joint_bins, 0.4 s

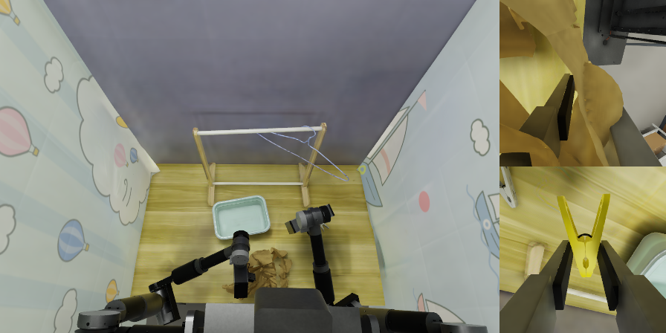R joints -86 115 64 -112 157 -112 -10, 409 -116 136, 20 10 -97, -43 90 0, 17. L joints -98 -94 158 -115 -38 128 -4, 163 111 86, -44 3 -90, -90 -10 43, 10. Camera 58 56 1307, 45 2 -89, 3 -100 -1

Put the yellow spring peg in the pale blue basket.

128 128 128 128 128 128 128 36 127 128 128 129 128 130 130 0
